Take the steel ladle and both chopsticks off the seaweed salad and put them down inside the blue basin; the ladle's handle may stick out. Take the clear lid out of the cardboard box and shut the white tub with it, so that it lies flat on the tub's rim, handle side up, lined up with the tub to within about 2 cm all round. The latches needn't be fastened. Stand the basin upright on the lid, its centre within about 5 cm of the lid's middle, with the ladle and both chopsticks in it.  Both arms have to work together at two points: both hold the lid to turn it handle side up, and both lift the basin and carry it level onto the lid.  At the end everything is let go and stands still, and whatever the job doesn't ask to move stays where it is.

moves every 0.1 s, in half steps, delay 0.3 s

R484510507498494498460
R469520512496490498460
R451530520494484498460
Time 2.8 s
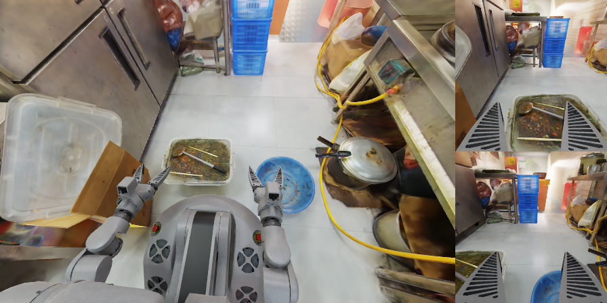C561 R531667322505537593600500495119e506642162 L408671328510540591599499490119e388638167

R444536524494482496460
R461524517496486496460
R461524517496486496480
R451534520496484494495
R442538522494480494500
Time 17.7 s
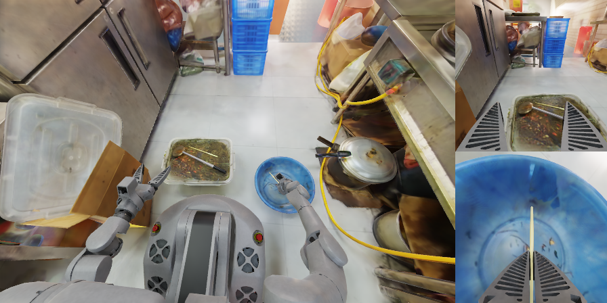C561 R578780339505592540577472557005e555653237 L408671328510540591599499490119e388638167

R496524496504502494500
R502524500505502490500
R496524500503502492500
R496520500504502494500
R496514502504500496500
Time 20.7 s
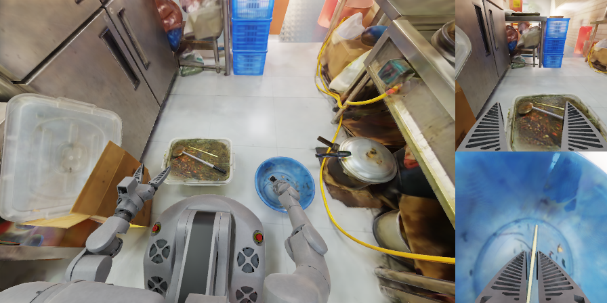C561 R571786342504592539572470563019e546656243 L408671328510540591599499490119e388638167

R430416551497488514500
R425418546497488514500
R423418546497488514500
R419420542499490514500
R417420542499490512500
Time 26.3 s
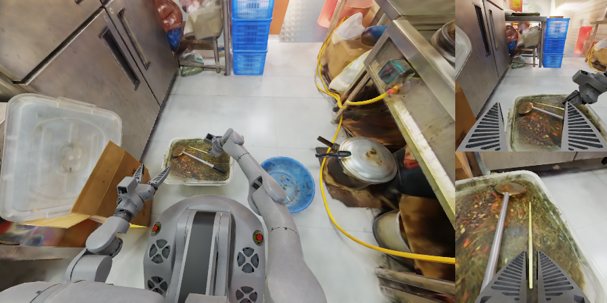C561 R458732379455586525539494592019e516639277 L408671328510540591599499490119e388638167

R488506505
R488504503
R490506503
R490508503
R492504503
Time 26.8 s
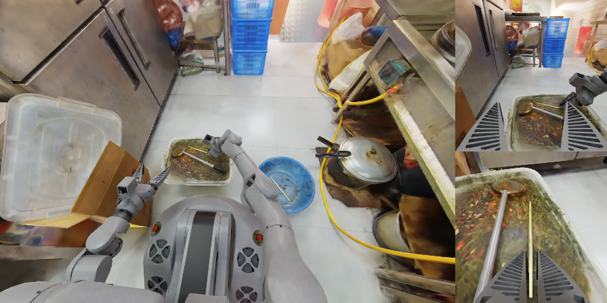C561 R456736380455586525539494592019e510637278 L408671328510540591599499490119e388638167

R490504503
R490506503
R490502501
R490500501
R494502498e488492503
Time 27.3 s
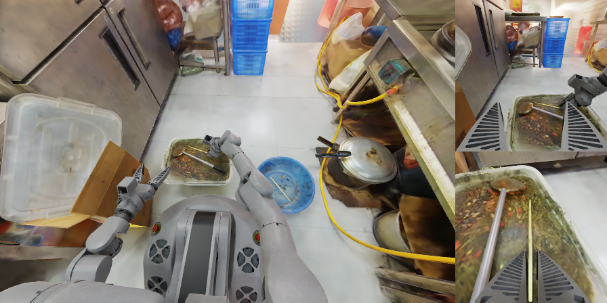C561 R455738380455586525539494592020e506634280 L408671328510540591599499490119e388638167

R496502496e490494503
R493506490
R493504490
R495504492
R496504494
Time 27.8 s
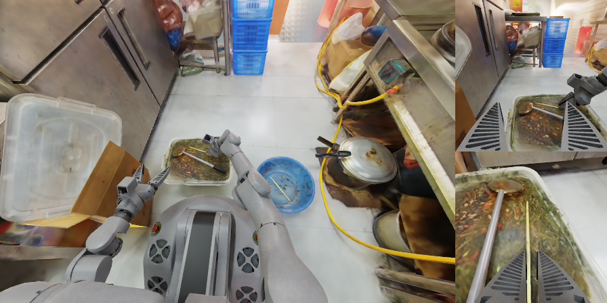C561 R455737382455585526539492592020e503633280 L408671328510540591599499490119e388638167

R498502494
R498500496
R498502496
hold
hold
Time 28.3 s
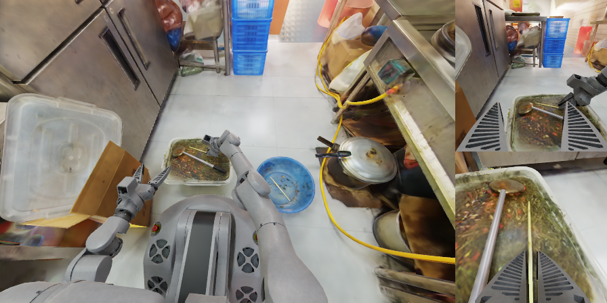C561 R454738381455585525538493592019e503633280 L408671328510540591599499490119e388638167

hold
R500500500500500498487
R500500500500500498487
R508480501
R514456503e551530488
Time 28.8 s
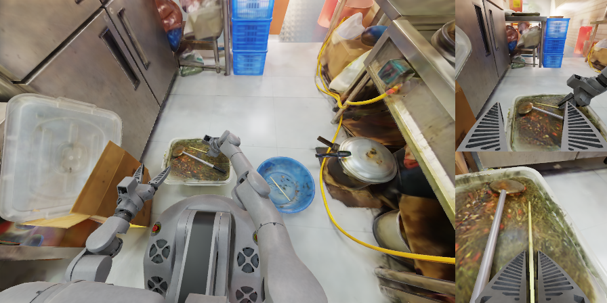C561 R454738381454585525539494592015e504633280 L408671328510540591599499490119e388638167

R518446501
R518442501
R514464505500500500507
R511488507
R505494508
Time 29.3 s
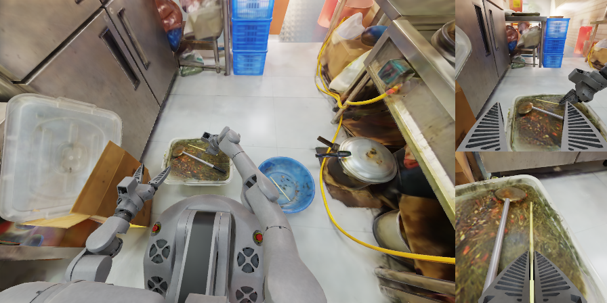C561 R454729380454586524538494592006e510638278 L408671328510540591599499490119e388638167

R501492508
R501492508
R501492508
R500496504
R500496504
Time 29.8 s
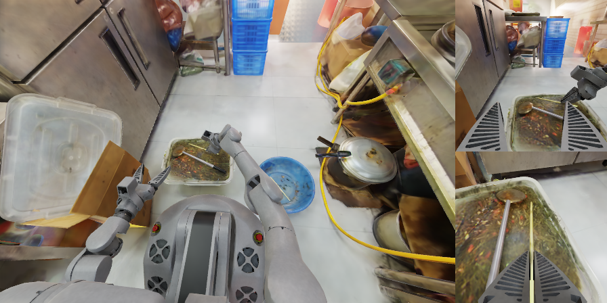C561 R456727380455586524538495592006e513638278 L408671328510540591599499490119e388638167

hold
hold
hold
hold
R520498497498504504500
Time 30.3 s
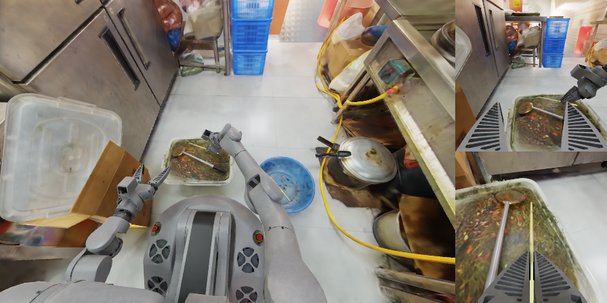C561 R456726380454586524538494592006e514638278 L408671328510540591599499490119e388638167

R538498493494510506500
R561504485491514509500
R567502481489516513500
R553506484491512509500
R553508480493512509500
R559502480493516511500
R572508475491518511500
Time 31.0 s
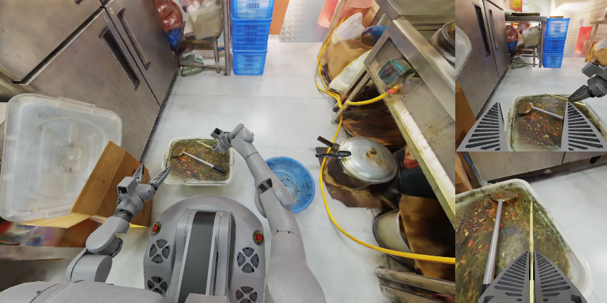C561 R467724380451583525547501588006e522641275 L408671328510540591599499490119e388638167

R543508479492510507500
R545512479492510507500
R554506476493514511500
R572512473493518511500
R544512477494512506500
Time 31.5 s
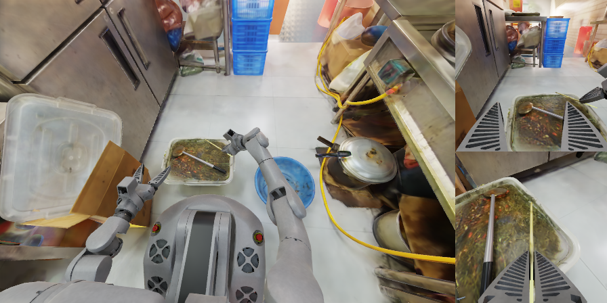C561 R481724377448581527556509582006e531645270 L408671328510540591599499490119e388638167

R544516475494512506500
R554514474495516510500
R570522469495518508500
R542518475494512504500
R540520473494512504500
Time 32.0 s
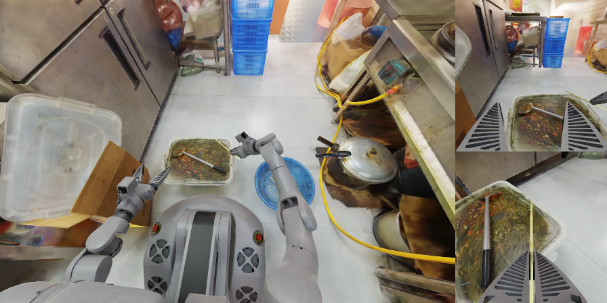C561 R495724373445577531565516574006e538648263 L408671328510540591599499490119e388638167

R552518474497516508500
R566528467495518508500
R540522473496512506500
R538524473496512504500
R548526472496516506500
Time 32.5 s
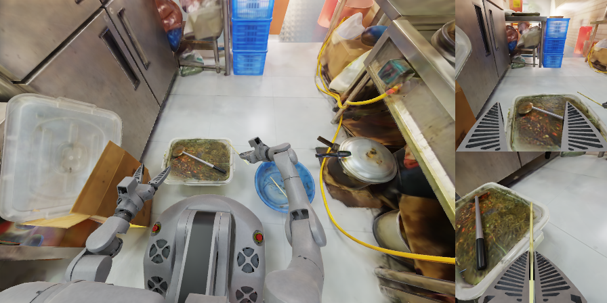C561 R510728368445575537574522564006e544651255 L408671328510540591599499490119e388638167

R558532468496518506500
R534524473496512504500
R532526472496512502500
R546530470496516504500
R555540462494518504500
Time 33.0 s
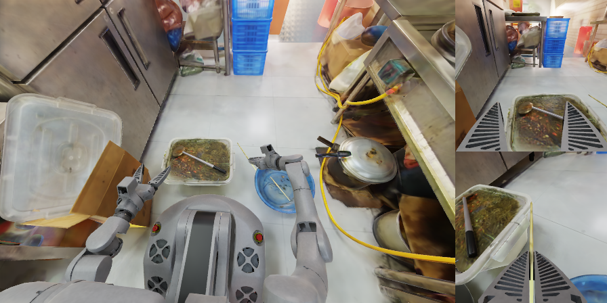C561 R523733362447574542580527553006e547654247 L408671328510540591599499490119e388638167

R534530473496512502500
R532530472498510502500
R544534471498516504500
R551544462494518504500
R528530472496512504500
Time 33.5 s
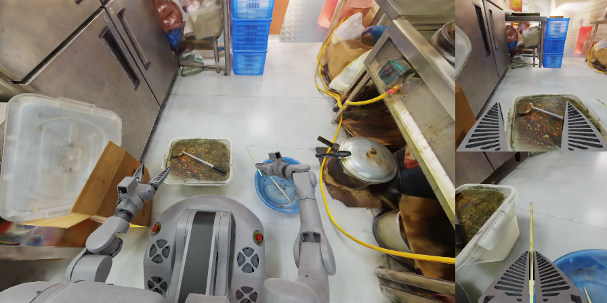C561 R534739357451574547586529543006e548656240 L408671328510540591599499490119e388638167

R528530474498512502500
R538538471496516502500
R545546465494518502500
R528532474498512502500
R526534474498512502500
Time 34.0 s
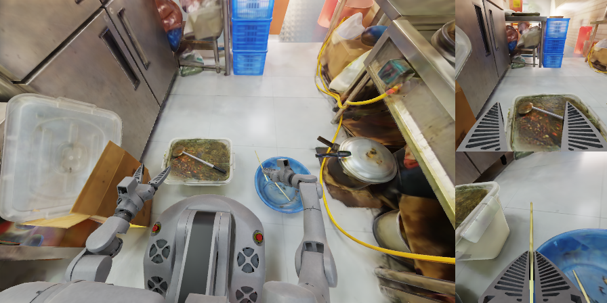C561 R546746351457574552590531531006e548657235 L408671328510540591599499490119e388638167

R536542471496516502500
R543548465496518500500
R526532476498512500500
R522536476496512502500
R534544473496518500500
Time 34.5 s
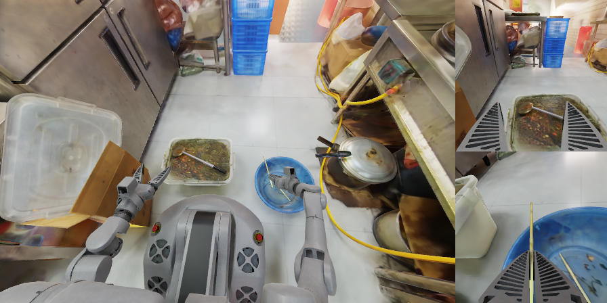C561 R557756344464575555593531518006e547658231 L408671328510540591599499490119e388638167

R540552469496520498500
R520538476496512500500
R519540481496512500500
R531550480496518498500
R534556477496520496500
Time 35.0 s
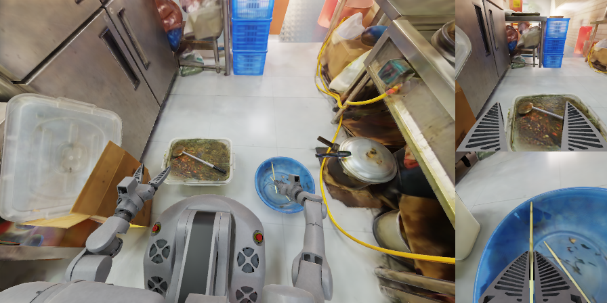C561 R566766338472577557595530505006e544660229 L408671328510540591599499490119e388638167

R519536487496512498500
R517540489496514496500
R525552486496518494500
R519554485494518494500
R515538491496514496500
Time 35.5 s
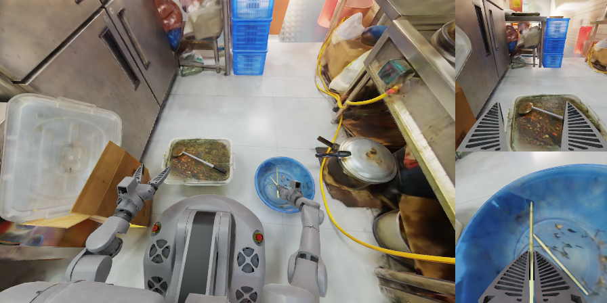C561 R573777333482580557596528492006e542660232 L408671328510540591599499490119e388638167

R508530497498512496500
R508528497498512494500
R504526498498510496500
R504522498498508498500
R504516500498506498500
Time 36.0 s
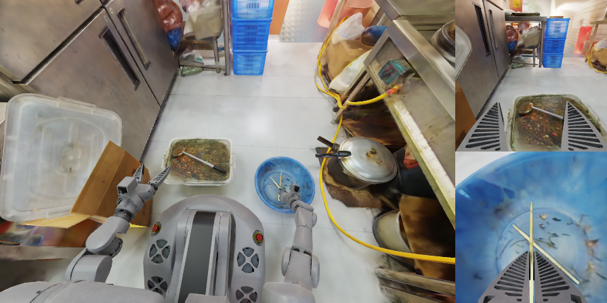C561 R578787330493583556595523478006e538660237 L408671328510540591599499490119e388638167

R502510502
R502508502498506498500
R502510502498506496500
R498512500498506498500
R500514500498506498500
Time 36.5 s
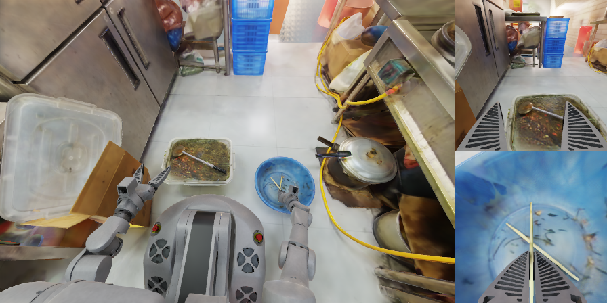C561 R579792330498584555594520472006e536659242 L408671328510540591599499490119e388638167

R500510500
R498504502500502500515
R500502500500502500515
R500502500500502498509
hold
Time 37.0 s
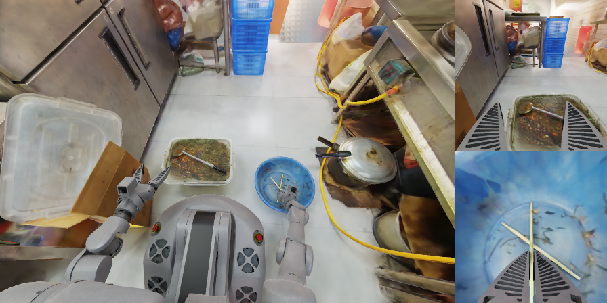C561 R579794330502584554593519468009e534659244 L408671328510540591599499490119e388638167

R500502496
R502502496
hold
hold
hold
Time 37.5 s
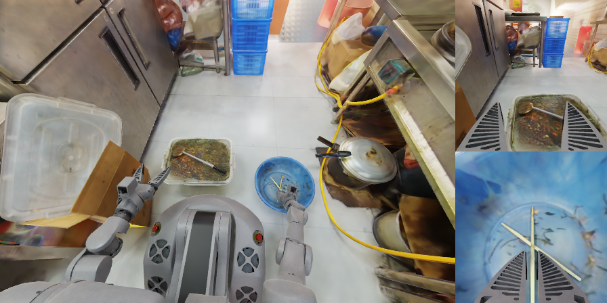C561 R579794330503584554593518467020e534659244 L408671328510540591599499490119e388638167

hold
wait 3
R498494498498494502525 L488490503502502500460
R496490494496486504525 L477480508504504502460
R492478499494478504513 L467464513508504501462
R488468505492474505500 L461454515510506501485
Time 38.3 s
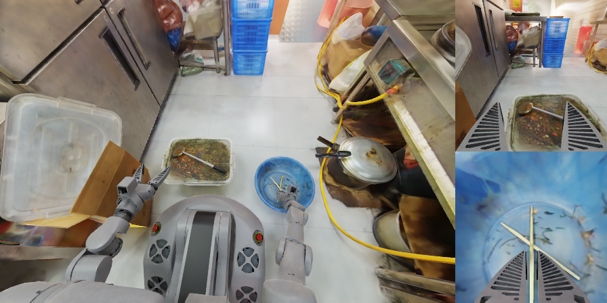C561 R579794330502584554593518468026e534659244 L407671328510540591599499490109e388638167

R471452518492468507500 L451444516510508501494
R458440529493464509500 L445436516512508503500
R445428544497464508500 L443430514512508503500
R440422553496464506500 L439426513510508503500
R432420551496466506500 L439428511508506503500
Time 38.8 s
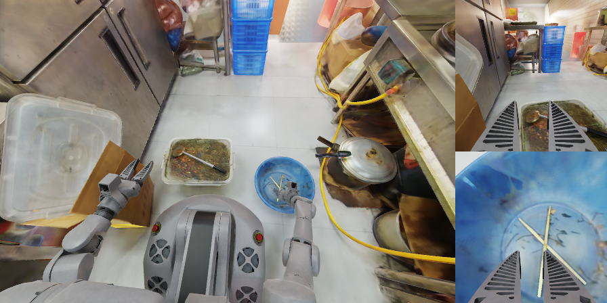C561 R572787331485587547596523488044e539658243 L396661330514534593599502484059e386637167

R434418555500470506500 L440426508508506503500
R430420551500472504500 L440426506508506501500e460504525
R427422550500472502500 L440426506508506501500e452500526
R426422550500474502500 L440428502506506502500
R425422548502474504500 L440426500504504502500
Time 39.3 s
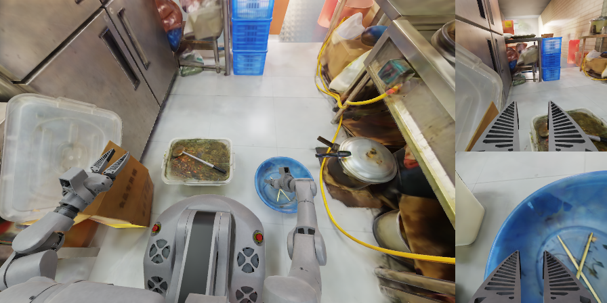C561 R553768342466586537594531516044e543655248 L378643332518527594598507479059e380639172

R421422546502476502500 L440426498
R423422544502476500500 L442426496504504500500
R415424542504476502500 L441426494
R413426543504478502500 L439426495
R422440532504480500500 L452436496
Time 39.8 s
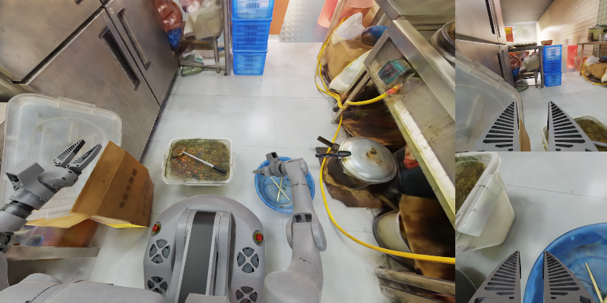C561 R532750352456585527587533537044e543651256 L362624331521524595597509477059e368638179

R436450527504484498500 L460448497500502498500
R441458520504486498500 L464454495
R459470515502490500500 L476468496
R457474513502490500500 L476470498498500496500e476466498
R447472514504488498500 L465462495e470456498
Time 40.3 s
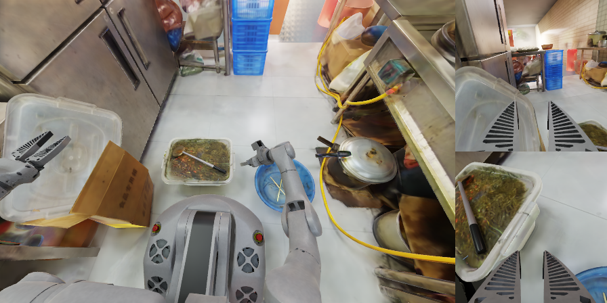C561 R512735360451585521579533552044e540648263 L348608329522523595597508476059e357632184

R435468515504486498500 L457462493496498498500
R455476511502490498500 L476474496
R453478512504490498500 L474476498498498496500
R440478508504486496500 L464468495496498494500e477450494
R430476509504484496500 L457462493495498492500e473436492
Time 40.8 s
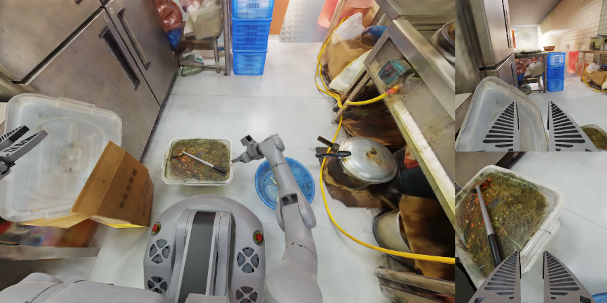C561 R499729362450584518574531560044e536646267 L339599328521523595597506477059e350623185

R453480512504490498500 L470480498
R452484508504490498500 L466484501494498494500
R442486504504488496500 L454476499493496492500
R430482507506486496500 L452476500491496491500e480434499
R454488507506490496500 L468486498494498494500e487442491
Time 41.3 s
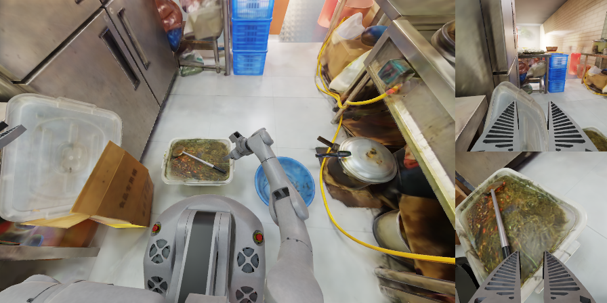C561 R485724364450585515568528568044e531644271 L330591327521525595598501479059e345613185

R454490505506490494500 L462500505491496493500
R442490504505488492500 L452500508489494487500
R426486504508486493500 L450498508487494485500
R452490506506490496500 L468500506489498491500e488440505
R452494504506488494500e479488514 L475508510489498491500e492442503
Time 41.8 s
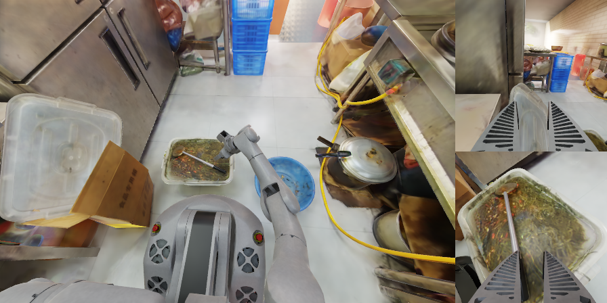C561 R471722364452587513561523576044e525643273 L318587326519529594598492483059e341601186

R448496504507486489500 L473518512489496489500
R440490504508488493500 L479516512489496489500
R452492504508490493500 L484510507491498491500
R474498504506492494500 L490506505496500494500e500460500
R480500505506494494500 L494508506496500494500e500458498
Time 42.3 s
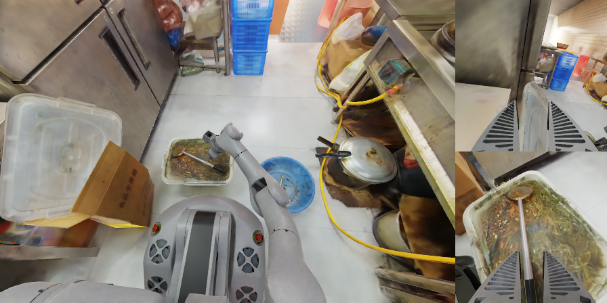C561 R456720364456589512554516583044e517640276 L310587328519535592597480488059e338589190

R482504507507492491500 L488518507492498495500
R480504503506492494500 L493514509494498494500
R484502505506494494500 L498508506496500494500
R488502507506494494500 L498506504496500494500e500470504
R490500505504496496500 L498506504496500496500e502466502
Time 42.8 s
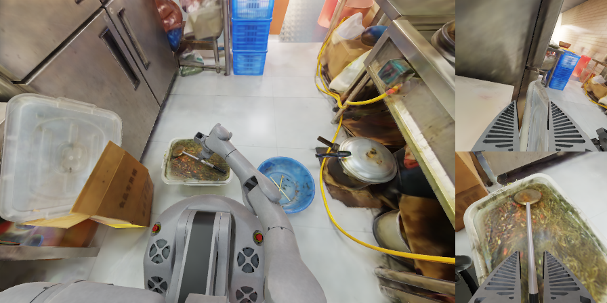C561 R449721363459590513549509587044e512639277 L307589330520538590596474490059e337581192

R496500506 L494512502
R498504506504496496500 L496508504496500496500
R500508506505494492500 L501504508498500494500
R499508508505494492500 L505510510496500494500
R499504508506496496500 L502508506e502472504
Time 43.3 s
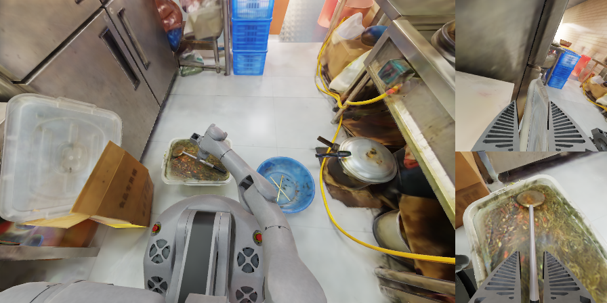C561 R446722364462591514546506589044e509638277 L307590331521540589595470491059e337576193

R500500506 L500504502e504474498
L492510499
R506502504 L496502498
R506502504
R506502504
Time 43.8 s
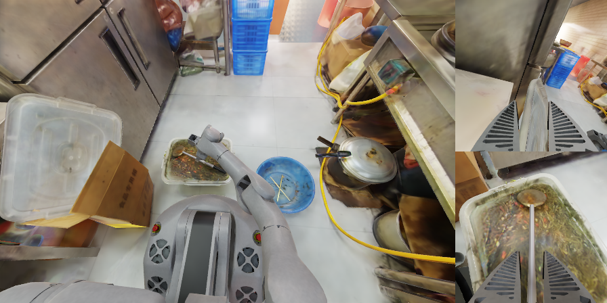C561 R445723364464592515543502590044e508638277 L307591332523541588594467491059e337573194

hold
hold
hold
hold
R496512500498500498500 L499506518498500498500
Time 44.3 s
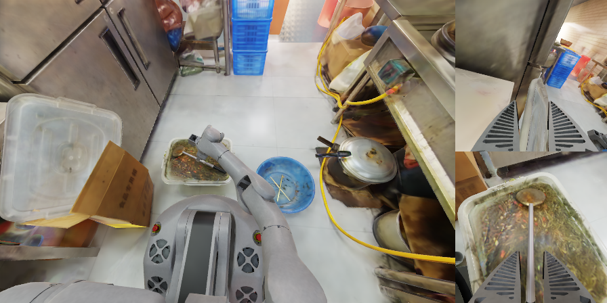C561 R445723364465592516543501590044e507638277 L307591332522541588594467491059e336572195

R492526501 L499512536
R486532505 L506518552498500496500
R484536503 L508522558496500496500
R482530503 L514520555e495488536
R480526503 L518524551e496490526
R480520503 L511526537
R482516501 L510518529
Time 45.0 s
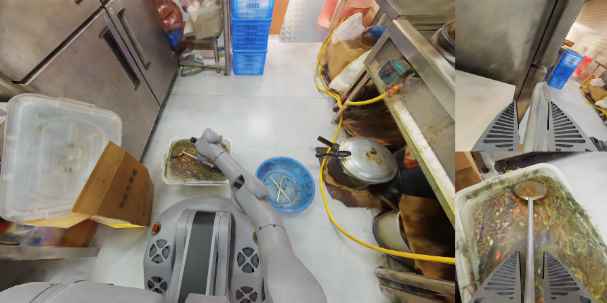C561 R444731365467593515543501590044e502636277 L307594342523542588593465493059e335571202

R484510503 L510512523
R486508503 L508508521
R488500501500500502460 L505504512502500500460
R490496499500500502460 L504502506502500500460
R494498498498500502477 L502498502500500500461
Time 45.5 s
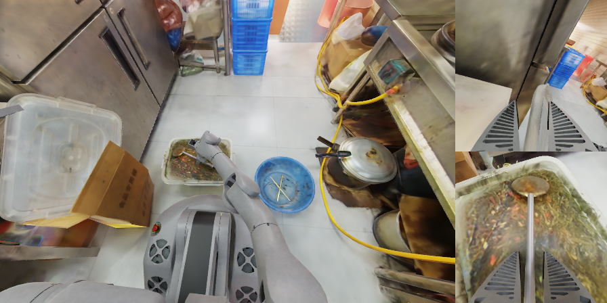C561 R442737366467593515543501590044e496633277 L309599350523543588593465493059e334570207

R498500496498502500483 L500498500500500500469
R498498498498502500483 L500498500500500500470
R498498498498500500483 L500498502500500500470
R500486498 L498476498
R502472498e532516502 L494454494
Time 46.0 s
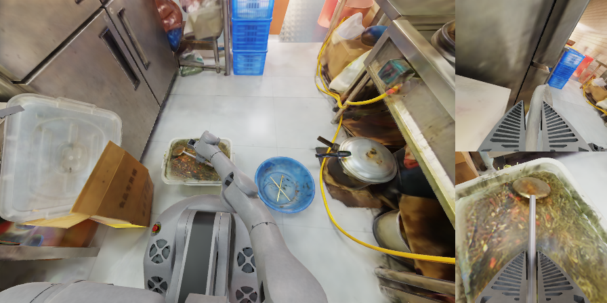C561 R441737367467593515543500590018e495632277 L310599351523542588593465493031e334570208

R508464497e538518501 L493442492
R512458501 L495436492
R512460501 L498442494e505458518
R512462503 L500452494e507452516
R510478503 L502496496494502498490
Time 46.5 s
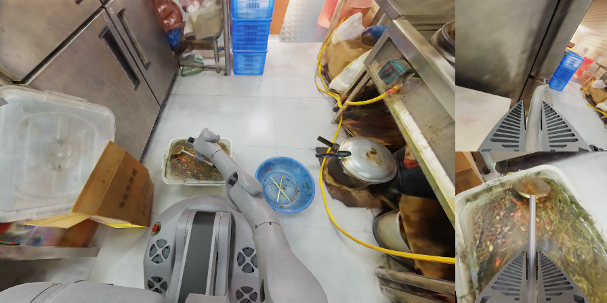C561 R441731366466593515543501591018e499633278 L307588350522541588594466493031e334568210

R506492504 L504520502494502498490
R504500504 L504510502
R504500502 L504502500
L504502500
L504502500
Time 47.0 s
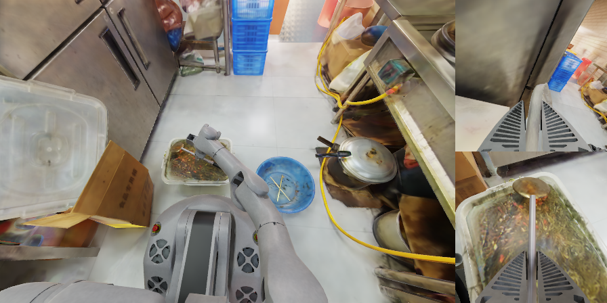C561 R443725366466593514543502590018e503634279 L306579349523542588593465493030e335561212

hold
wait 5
R508500499498502502490 L506480496502498504490
R518500499496504502490 L511460491503498508490
R526500498496506504490 L513436483507498512490
R526500496494506504490 L510434479507498512490e509474465
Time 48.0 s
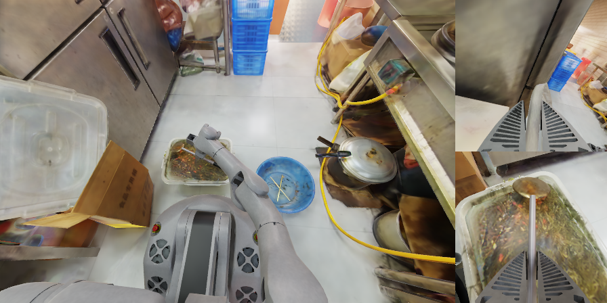C561 R443725366466593515543501590018e503634279 L307579349523542588593465493030e335561212

R519502493494506504490 L507442481507498510490e512468467
R518498495494506504490 L496458478503496510490
R521500492494506506490 L500444472507496510490
R525500492494506506490 L506436467509496509490
R518502493494504504490 L502452478507498508490e516478467
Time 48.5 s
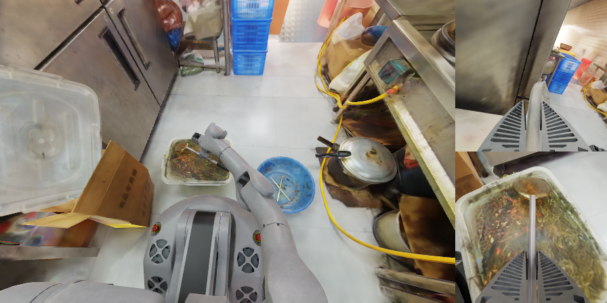C561 R449724366465593513547505588018e507635279 L311565345519539590596473492029e337557206

R519500493494506504490 L500450476508498505490e517476465
R525498492494506506490 L491446467509494507490
R533502491492508507490 L495432462513494509490
R521502492494506504490 L498448472508498505490
R523500492494506504490 L498448468510498503490e516488467
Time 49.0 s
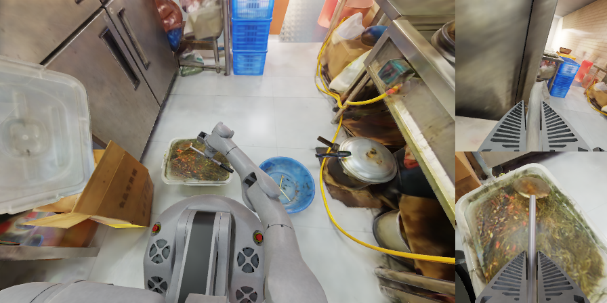C561 R456724365463592512550510586018e512636279 L312552338515535592597479492029e340554199

R529500490494506506490 L491448463512496501490e519492460
R537502491494508506490 L487436455516494503490
R525502490494506506490 L490450469512494501490
R525502490494506506490 L491450465514496497490
R531500490494508506490 L491444455518498493490e515508463
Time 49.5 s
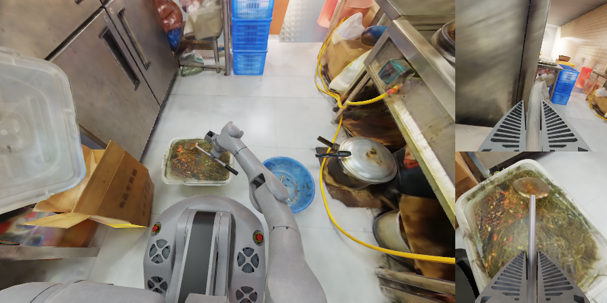C561 R464724364460591510555515582018e518638278 L313539330513527595598483492029e343553191

R537500489494508506490 L486438447521498490490e519510458
R523502490494506506490 L483452461516498495490
R533502489494508506490 L499462454519504491490
R547500486493510509490 L510462441527508482490
R539502487494508506490 L508460451523506488490
